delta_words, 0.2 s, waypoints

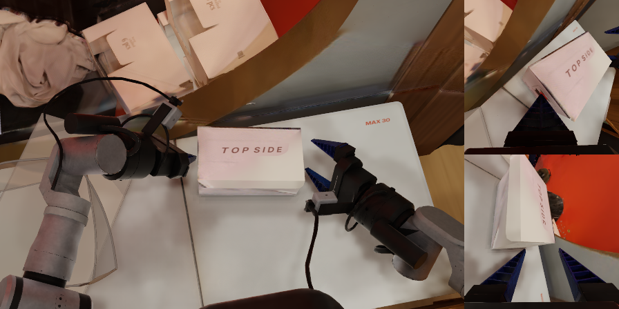R 165 1046 337, -64 42 64, 9 -79 61, 71. L -83 1068 343, 60 75 27, 73 -36 -58, 0. Camera 1168, 0 95 31, 100 0 0

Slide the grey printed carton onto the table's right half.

R left 6 up 1 away 3 tipaway 0 close 1 L right 0
